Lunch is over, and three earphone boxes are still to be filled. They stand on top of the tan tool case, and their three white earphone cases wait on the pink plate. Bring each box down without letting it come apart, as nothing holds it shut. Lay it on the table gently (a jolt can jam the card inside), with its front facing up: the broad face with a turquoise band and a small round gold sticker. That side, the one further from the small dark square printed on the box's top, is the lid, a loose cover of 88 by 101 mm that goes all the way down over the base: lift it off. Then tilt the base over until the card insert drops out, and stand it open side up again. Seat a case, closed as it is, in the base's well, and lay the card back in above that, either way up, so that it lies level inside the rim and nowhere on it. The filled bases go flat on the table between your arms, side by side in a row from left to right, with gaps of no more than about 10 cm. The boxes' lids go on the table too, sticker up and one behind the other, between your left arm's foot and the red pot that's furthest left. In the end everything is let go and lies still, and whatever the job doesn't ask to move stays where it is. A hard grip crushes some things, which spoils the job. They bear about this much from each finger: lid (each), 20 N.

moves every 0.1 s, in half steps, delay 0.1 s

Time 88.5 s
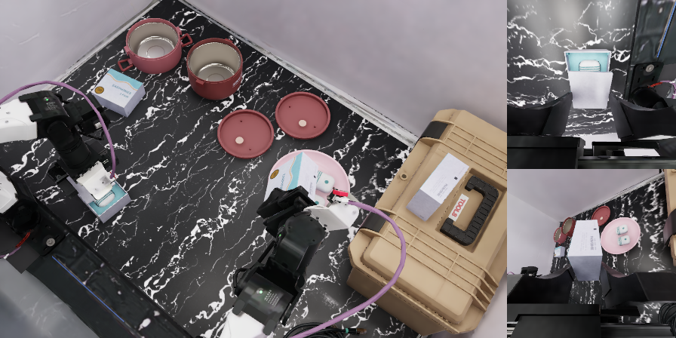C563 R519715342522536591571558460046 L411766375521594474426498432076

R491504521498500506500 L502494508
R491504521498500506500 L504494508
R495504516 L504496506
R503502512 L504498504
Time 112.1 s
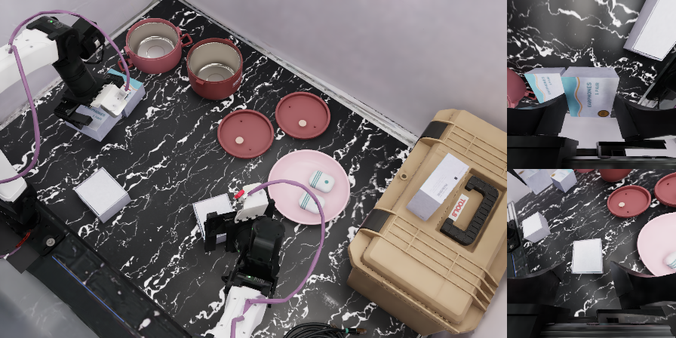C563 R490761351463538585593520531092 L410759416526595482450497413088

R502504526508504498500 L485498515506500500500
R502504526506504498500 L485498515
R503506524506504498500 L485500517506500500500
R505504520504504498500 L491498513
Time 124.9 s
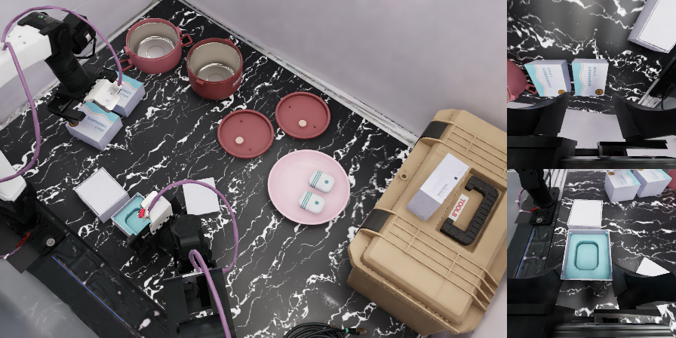C563 R443773351427531561564500577088 L407758419526595484451499413091

R498538476492498495500
R500540476490500495500
R501534482490500495500
R505488488494500496500
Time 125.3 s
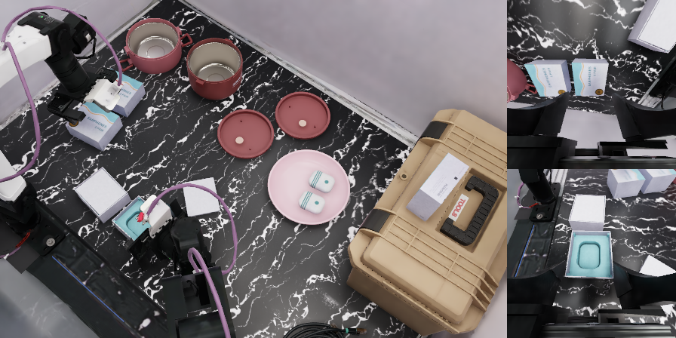C563 R443776349427534560564501577092 L407758419526595484451499413091

R509444491
R524414493496500496495
R534390500498498494495
R555408509491494491490
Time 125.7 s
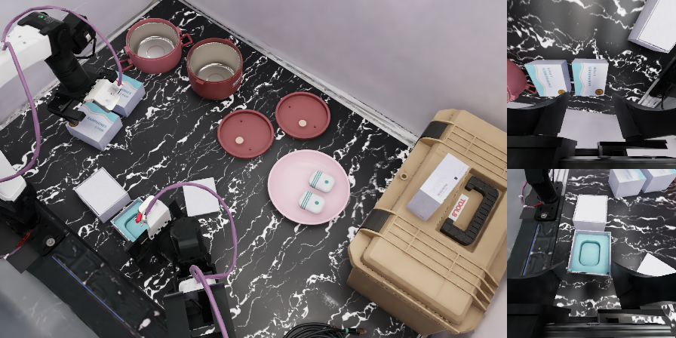C563 R444770347428535559563500577089 L407758419526595484451499413091

R573436509483492485490
R580464501475488482490
R577486489473486482490
R571490486475484484490
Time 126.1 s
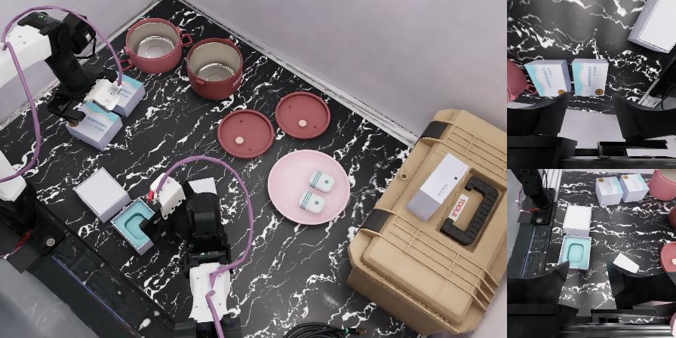C563 R455758353431541559564496577076 L407758419526595484451499413091

R571500486477482485490
R573508487477482485490
R577514489477482487491
R577512487479482487495
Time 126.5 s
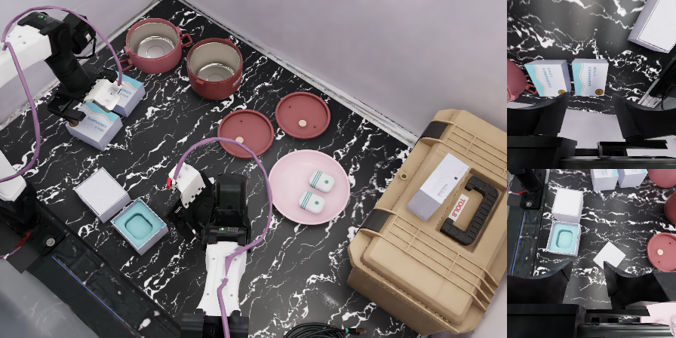C563 R468758355433552553560495580062 L407758419526595484451499413091

R575506489481482489500
R573502489483482489500
R573500489483484491500
R575500487481484491500
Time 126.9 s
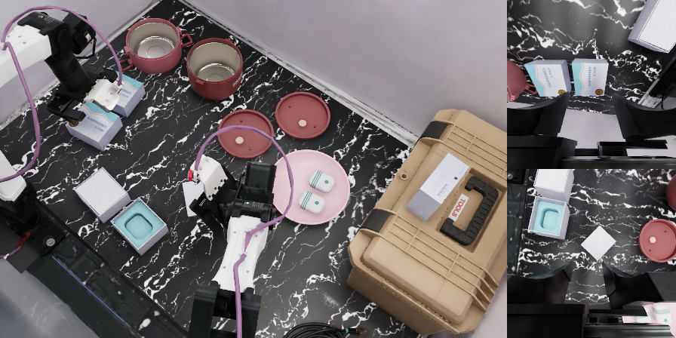C563 R482760358437562546555495583059 L407758419526595484451499413091

R575500487481486491500
R577500489481486491500
R577502487479488489500
R579502485479488487500
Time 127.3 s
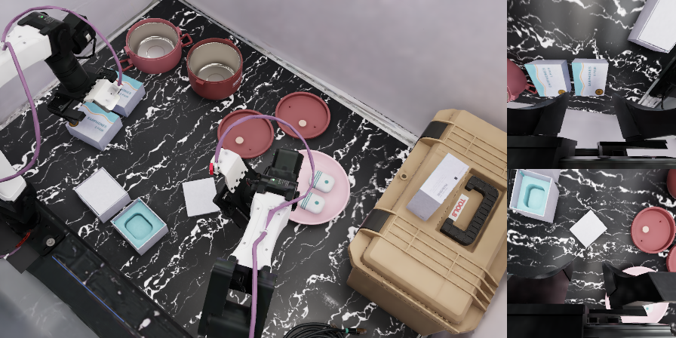C563 R494761361439569540550495586059 L407758419526595484451499413091

R581502483479490487500
R581502483479490487500
R581502483479490487500
R581502481477492489500
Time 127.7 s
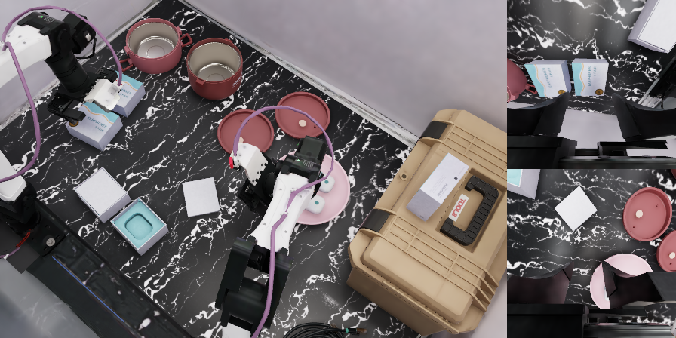C563 R508763365444576534545493589059 L407758419526595484451499413091

R579502479477492489500
R577502477475492490500
R573504475477492491500
R562504474478494493500
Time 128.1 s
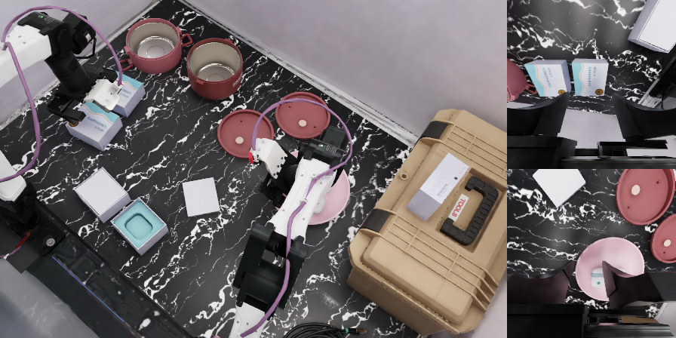C563 R522765368450582528541493591059 L407758419526595484451499413091

R550502469478496495500
R530498464480498499500
R522494465482498501500
R518494467482498503500
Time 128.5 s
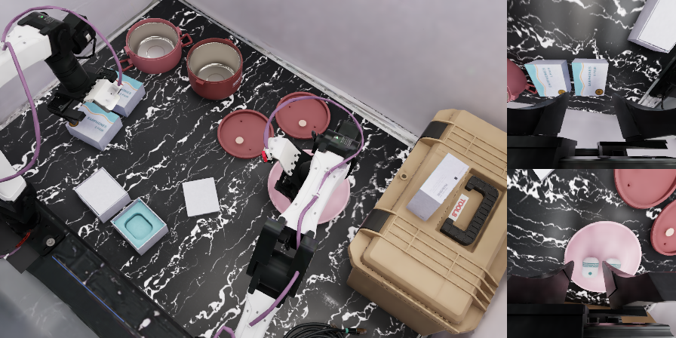C563 R530767369455586523537495593059 L407758419526595484451499413091

R520492473486500503500
R518496471484502503500
R514496465484502505500
R514492469486502505500
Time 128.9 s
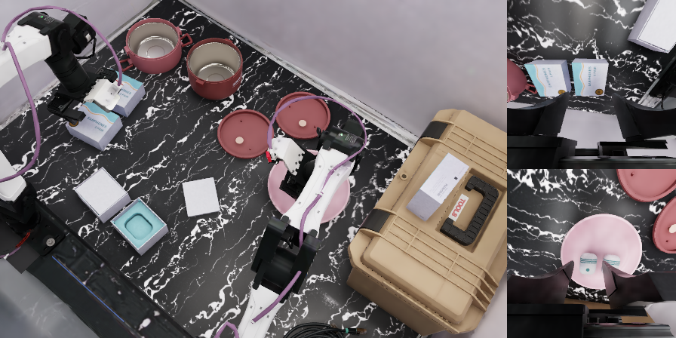C563 R534768369457588520535496593059 L407758419526595484451499413091

R514492471486502505500
R512492469486502505500
R506492468486502505500
R500490466486504507500
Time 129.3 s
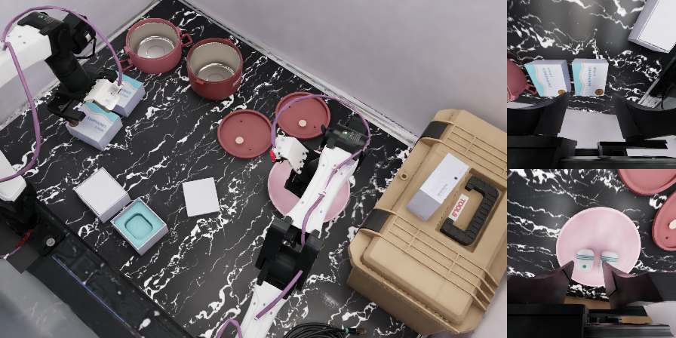C563 R537769370459589519534496594059 L407758419526595484451499413091

R496488466489504509500
R496488470491504509500
R496490470491504509500
R496490470491504509500
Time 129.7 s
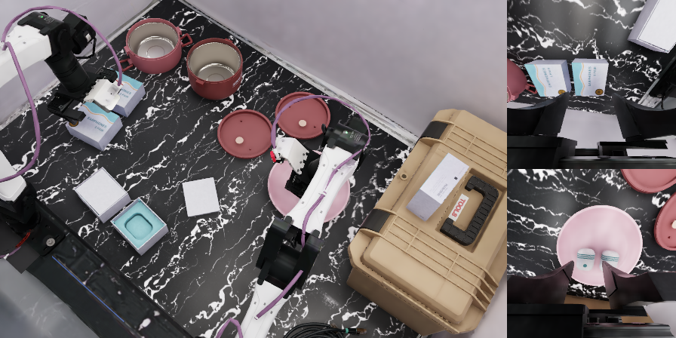C563 R537769370459589518534497594059 L407758419526595484451499413091

R496490472491504509500
R493490478492504506500
R491494487494502506500
R490500493496500504500
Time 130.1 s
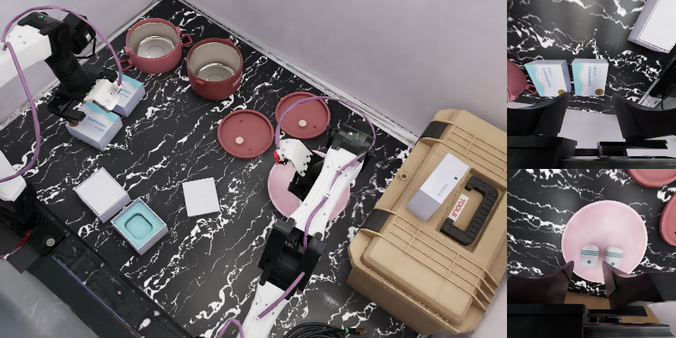C563 R538767367458589516536501593059 L407758419526595484451499413091

R492500497
R494500500
R494500502
R494500502
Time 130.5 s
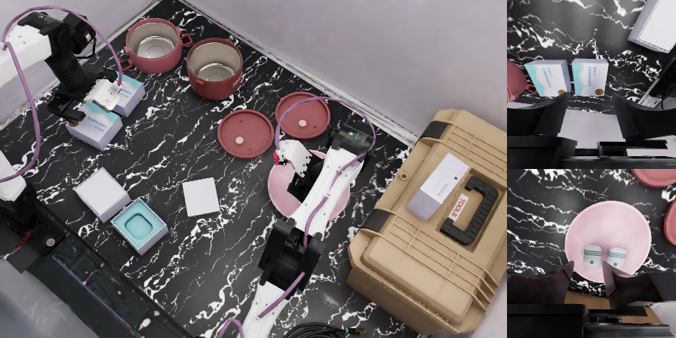C563 R537767366457589514536502593059 L407758419526595484451499413091

R494500502
R496500502
R496500502
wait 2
R508510503495510490500
R518518507491520479500
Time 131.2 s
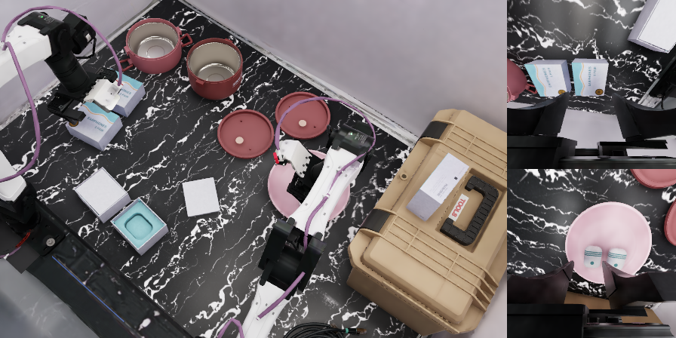C563 R537768365456589514536503593059 L407758419526595484451499413091

R523520509490522475500
R527506514496520470500
R527488518502514474500
R527484514505512478500
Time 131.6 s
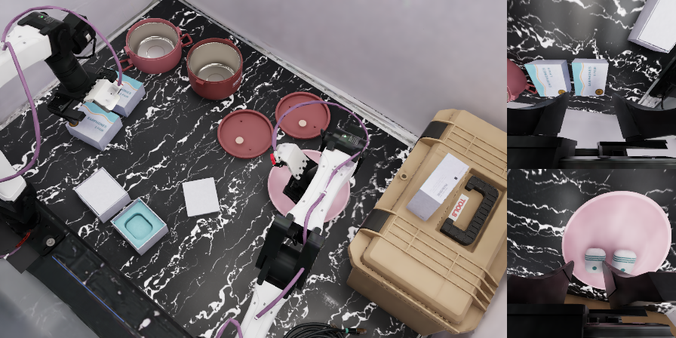C563 R537774365461591510543508590059 L407758419526595484451499413091

R525484512505508482500
R521486509505506486500
R516482507505504486500
R516482507505504488500
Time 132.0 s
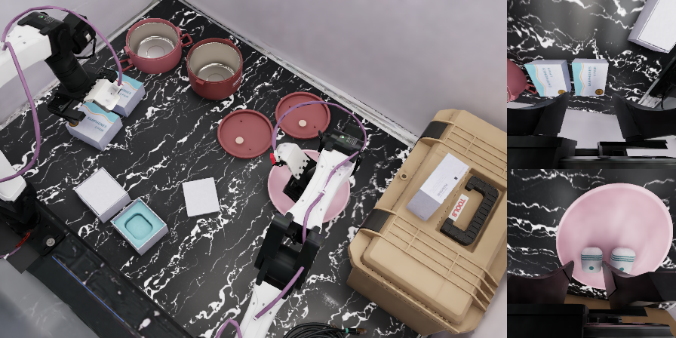C563 R538776365464593511546507588059 L407758419526595484451499413091

R516478507505502488500
R517478509505502488500
R517480509505502488500
R517482509505502488500
R514496507505502488500
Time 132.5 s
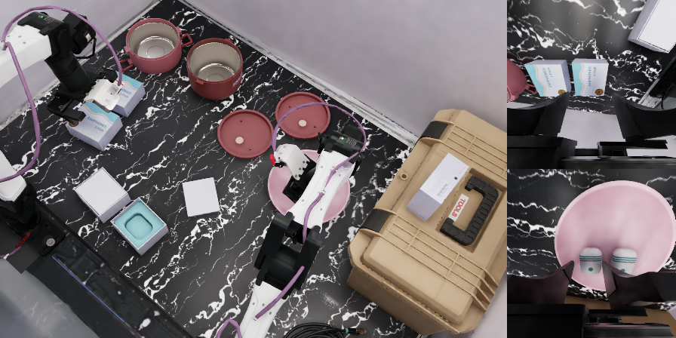C563 R538777365464593511546507588059 L407758419526595484451499413091

R514508507505502488500
R514504507505502488500
R517492509505502488500
R516488507503502488500
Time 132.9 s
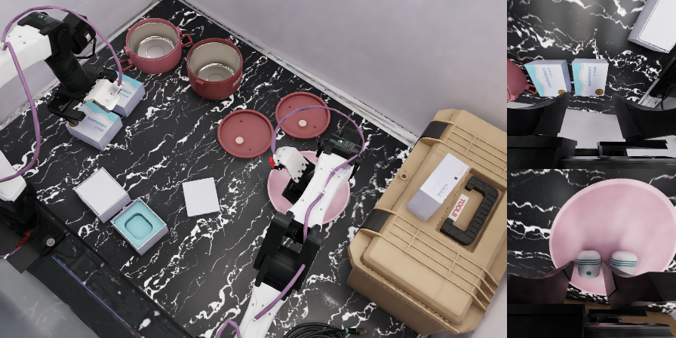C563 R538780365465593512546506588059 L407758419526595484451499413091

R516488507503502488500
R516488507503502488495
R516488505503502488495
R514488505501502490490
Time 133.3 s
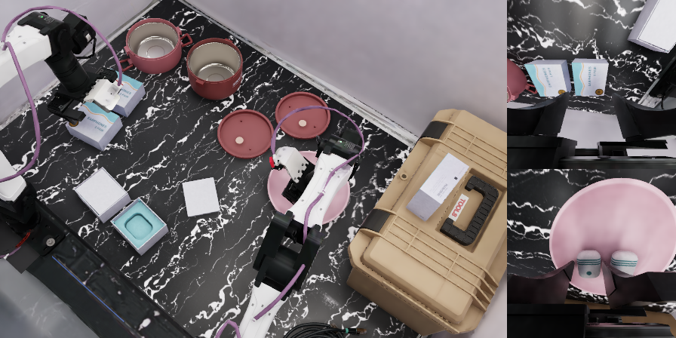C563 R538780365465593512547506588056 L407758419526595484451499413091

R512488505501500492490
R506488506502500494490
R502488506504500498490
R502488506504500498490
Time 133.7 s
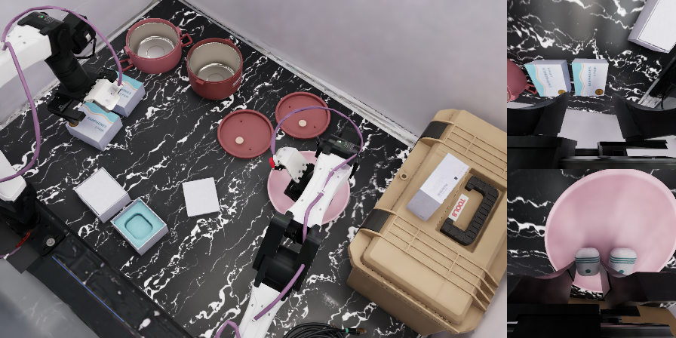C563 R540780366469594512547504588046 L407758419526595484451499413091

R502488506504500500495
R500488504502500500495
R500466504502500500495
R500444502502500500505
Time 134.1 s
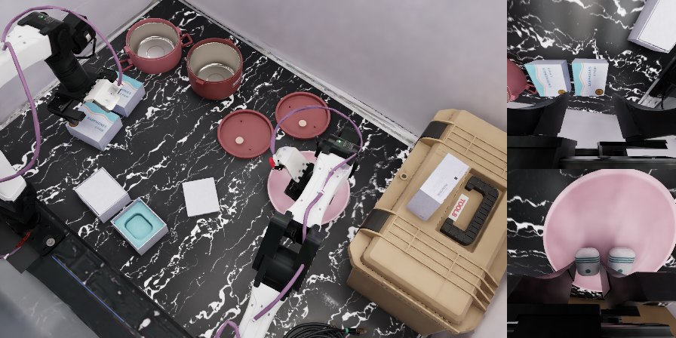C563 R540779366470595513547503588046 L407758419526595484451499413091

R496430498
R491432489496500504500
R446434473490502507500
R404440464487506509500
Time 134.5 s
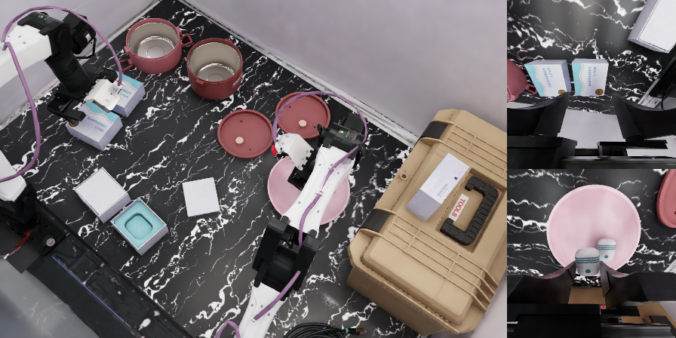C563 R542766370474595519547495588046 L407758419526595484451499413091

R381466457485506511500
R382476465489506509500
R402494476494508506500
R419512485496510504500
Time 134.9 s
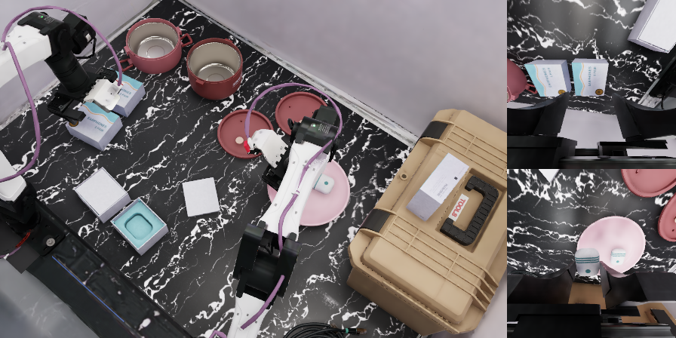C563 R524757364471595514547501588046 L407758419526595484451499413091

R423524489496512504500
R419524491498512502500
R413520493500510502500
R412516496500510500500
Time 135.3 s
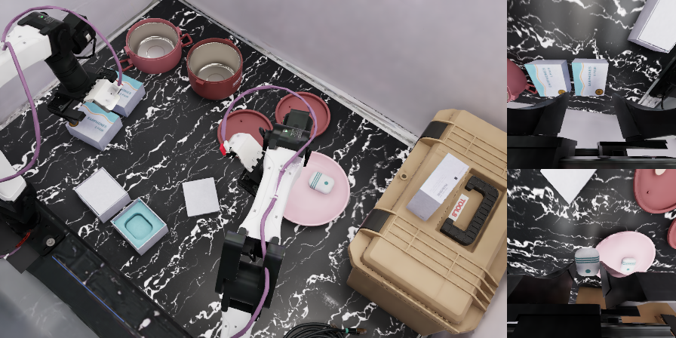C563 R512758361471595514550503586046 L407758419526595484451499413091

R416516495500510500500
R420520495500512500500
R419522491498512502500
R419522491498512502500
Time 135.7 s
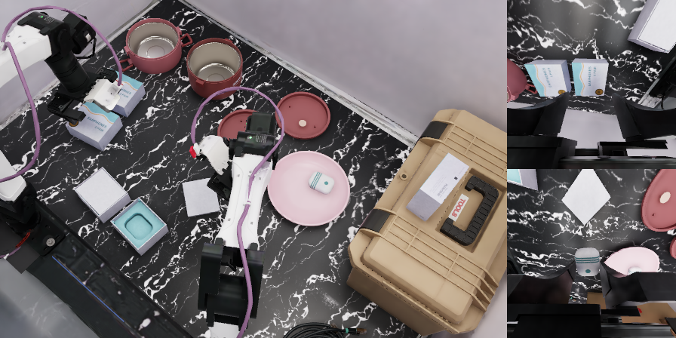C563 R497757359471595515552502585046 L407758419526595484451499413091

R417518491498512500500
R417520491498512500500
R415520489498512500500
R417522489498512500500
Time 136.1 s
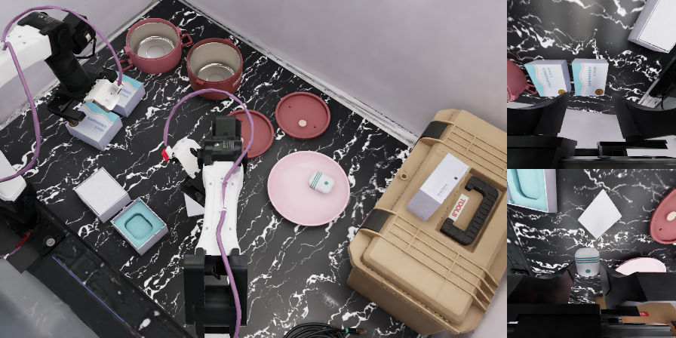C563 R483757357472595516554502584046 L407758419526595484451499413091

R419522491498512500500
R419522491498512500500
R419522491498512500500
R419522491498512500500
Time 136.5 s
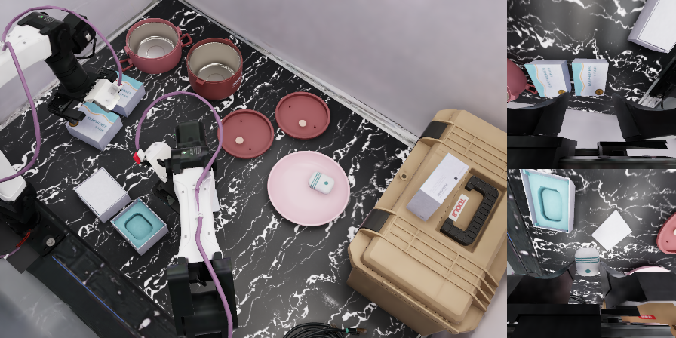C563 R469758355472595516556502583046 L407758419526595484451499413091

R421522491500512500500
R423524493500514500500
R429528492500514498500
R436530496500512498500
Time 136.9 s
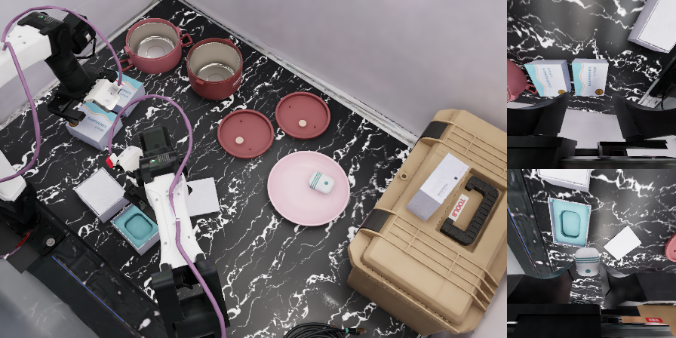C563 R456758352473595517558502581046 L407758419526595484451499413091

R446534497498510498500
R466534500498510498500
R474538502496508498500
R478542505496508498500
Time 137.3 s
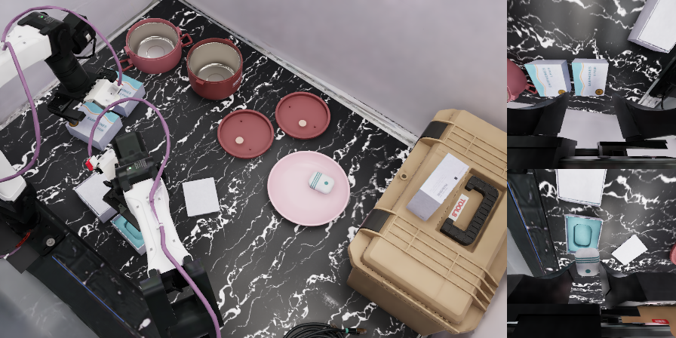C563 R447758351473594519560501580046 L407758419526595484451499413091

R478544503496506498500
R476546503496504496500
R480550503496504496500
R482552503494504496500
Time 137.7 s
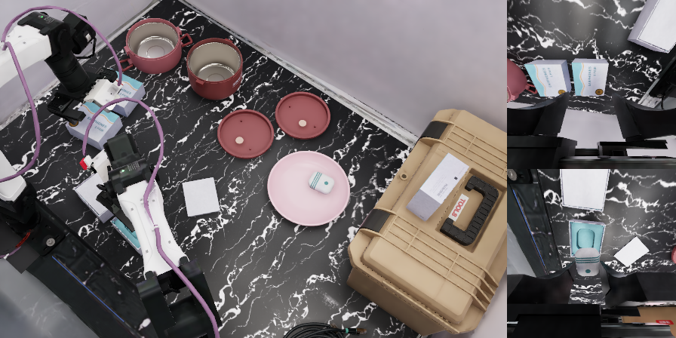C563 R444758351473594521562501578046 L407758419526595484451499413091

R484554503494504496500
R484556503494502494500
R488554503494502494500
R494554502492502495500
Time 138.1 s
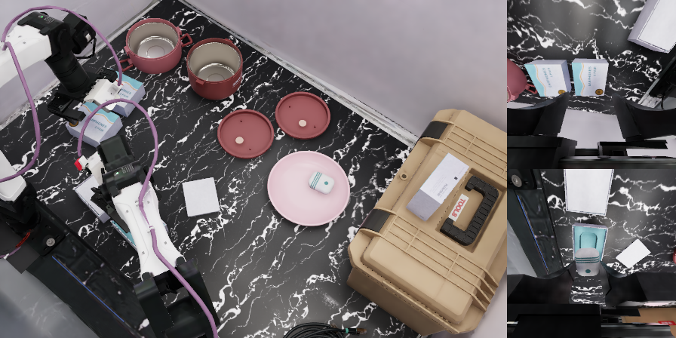C563 R441758350473594522563500578046 L407758419526595484451499413091

R498552504492502495500
R502550504492502495500
R502550504494500494500
R502548504494500496500
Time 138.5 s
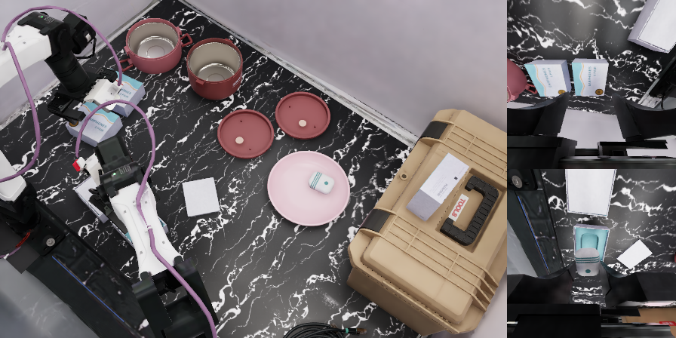C563 R440759350473594521563500577046 L407758419526595484451499413091

R502544504494500496500
R500530502
R500510504
R500498502
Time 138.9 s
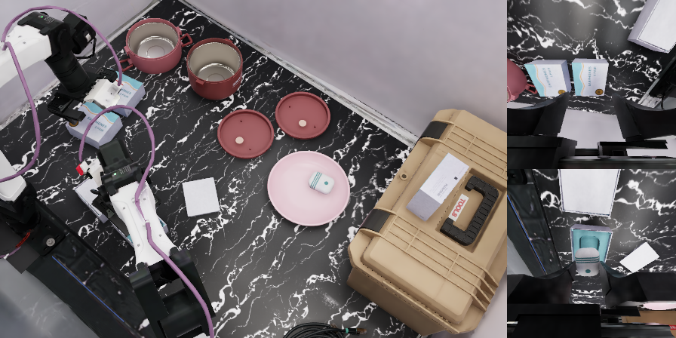C563 R441765350475595518563502577046 L407758419526595484451499413091

R500494502
R502494498
R502494498
R502494498
R502494498
R500494498
R500494498
R500494498
R502496498
R502496498
R500496498
R500496498
R500496498
R502496498
R500496498
R500506500500508500500
R498518500500516500500
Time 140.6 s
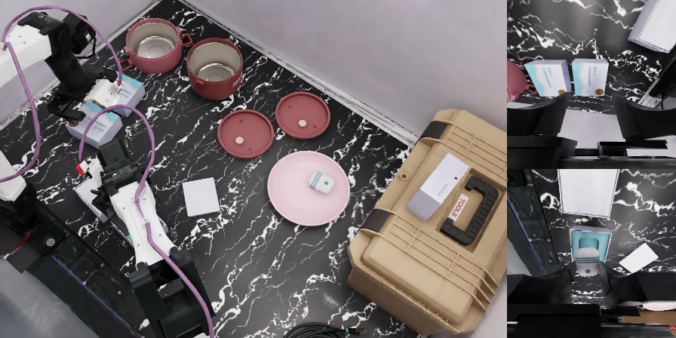C563 R440765351475595519563501577046 L407758419526595484451499413091

R498530502500522500500
R495532508502524502500
R491522515504520502500
R487518517506514504500
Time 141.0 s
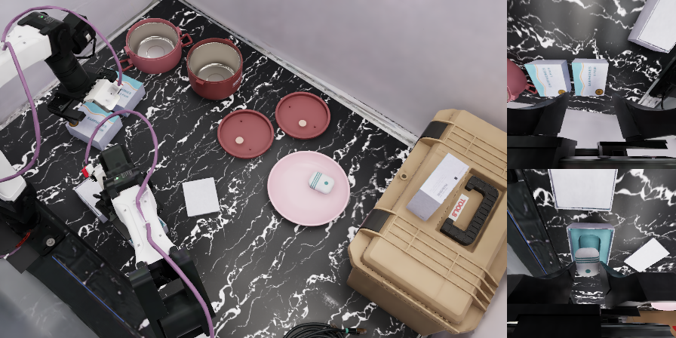C563 R442769349477596518569503572046 L407758419526595484451499413091

R487520517506508504500
R489526513504506502500
R491526511
R491522513
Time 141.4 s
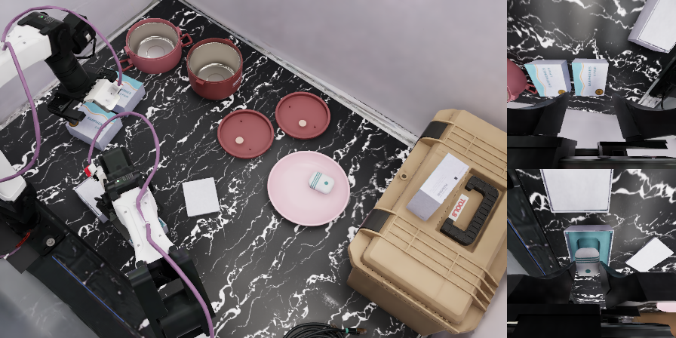C563 R441771349477595520572503570046 L407758419526595484451499413091

R491522513
R491522511
R493524510
R493522508
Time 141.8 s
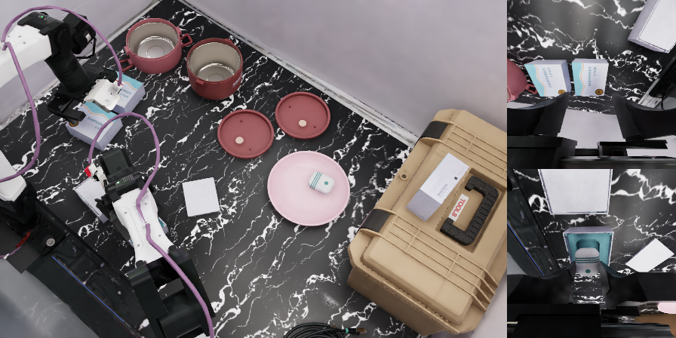C563 R441772350477595521572502570046 L407758419526595484451499413091

R493520508
R493518508
R493518508
R493518508
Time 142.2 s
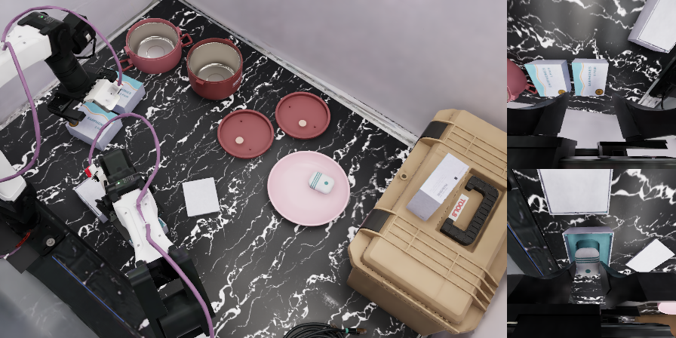C563 R441772350477595521572502569046 L407758419526595484451499413091

R494518506
R496518504
R498518502
R500512500
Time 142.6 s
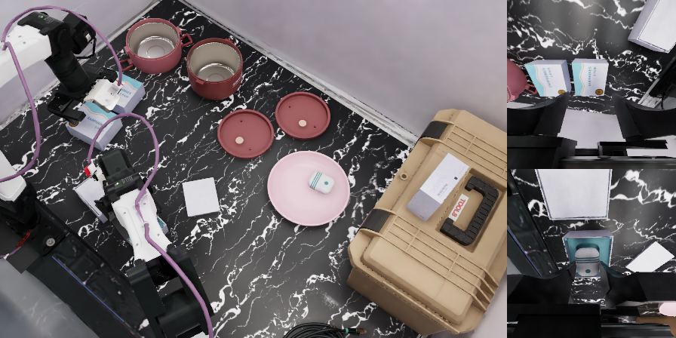C563 R440773351477595522572502569046 L407758419526595484451499413091

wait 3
R498500500
R496502500
hold
hold
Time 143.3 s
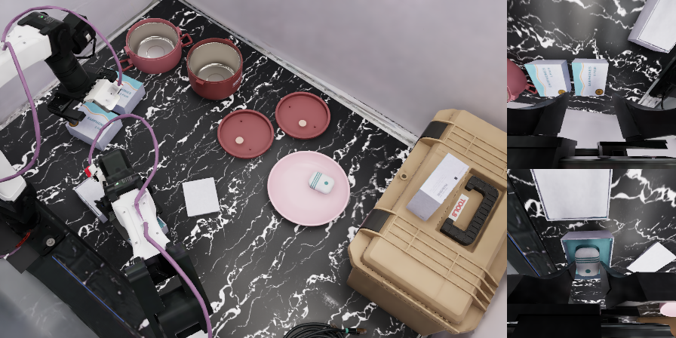C563 R440774351478595522573501569046 L407758419526595484451499413091

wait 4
R496502500
hold
hold
hold
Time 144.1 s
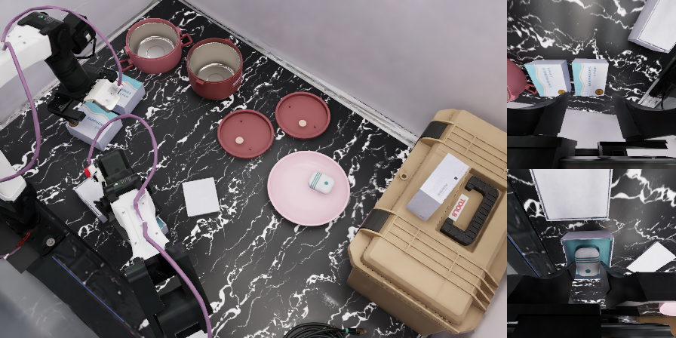C563 R440774351478595522573501569046 L407758419526595484451499413091

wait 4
R498498500
R498494502
R496492500
R496490500
R496490500
R496492500
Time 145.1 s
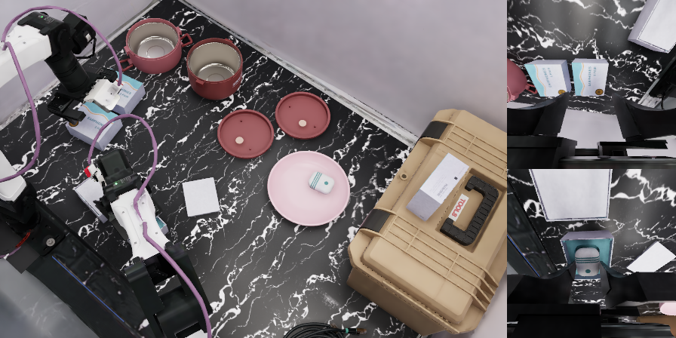C563 R440774351478595522573501568046 L407758419526595484451499413091

R496494500
R496498500
R496498500
R498498500
R498498500
R496498500
R496496500
R496498500
R498498500
R498498500
R496496500
R498498500
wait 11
R498498500500498500514
R500498500500500500506
hold
R508500503502502496495
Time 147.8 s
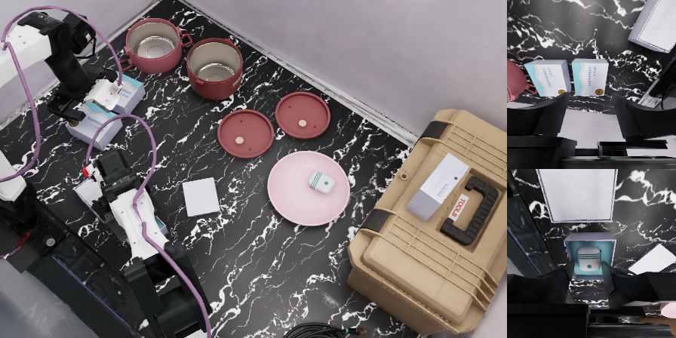C563 R438774351477595521572503569054 L407758419526595484451499413091

R508500503
R508500503
R508500503
R508500503
R506498504
R506486502
R504472502
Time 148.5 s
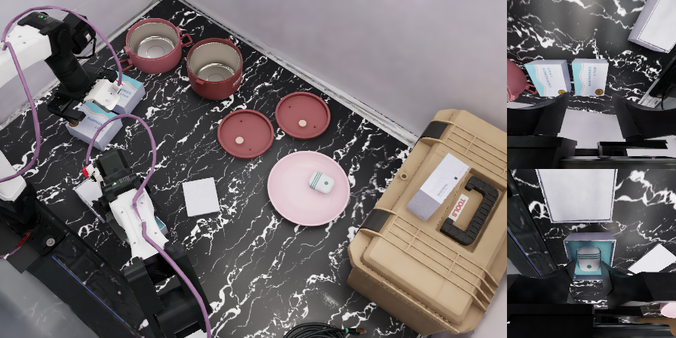C563 R439774351477595521572502569051 L407758419526595484451499413091

R504442500
R504420496
R505418490
R535428476504508498515
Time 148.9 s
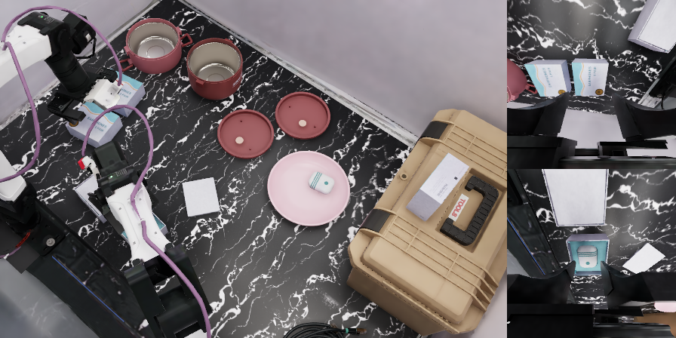C563 R438767354477594524573501569051 L407758419526595484451499413091

R562438462508516498515
R585440455516524499511
R594432458522530501500
R596434470526534502500
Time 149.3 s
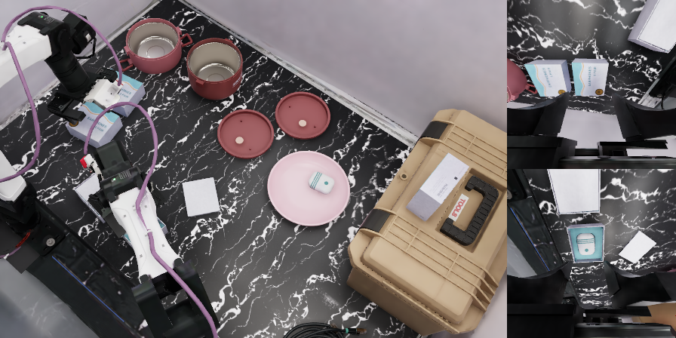C563 R444759349479594528575497566066 L407758419526595484451499413091

R591440480530534502500
R587448481528534502500
R589450480528534500500
R587448481530536502500
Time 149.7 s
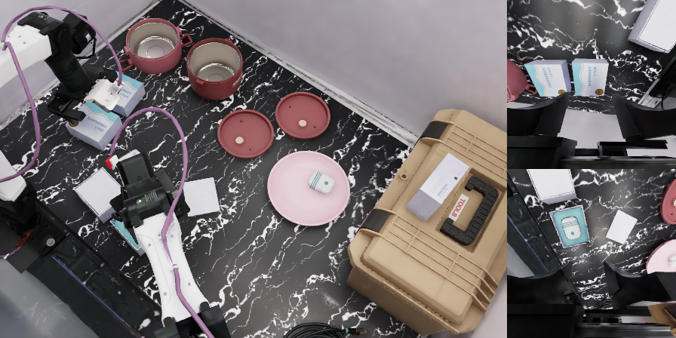C563 R457750345484589542584490553066 L407758419526595484451499413091

R589448480530536502500
R589450478530536502500 L523502483500508500500
R589450480530534502500 L546504467500516500500
R589454478530534500500 L565506454500522500500
